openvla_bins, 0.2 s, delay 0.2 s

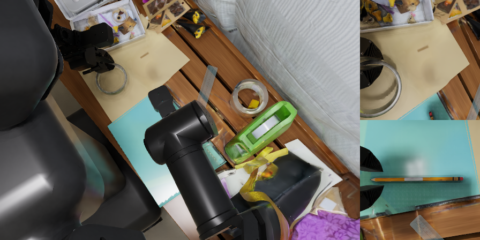R 2 63 1056, -2 16 99, 88 -47 9, 21. L -205 -159 1114, 42 11 90, 15 97 -19, 8. Camera 1119, 0 -19 -98

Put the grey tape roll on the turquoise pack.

134 139 109 136 123 129 93 140 145 126 128 130 140 0
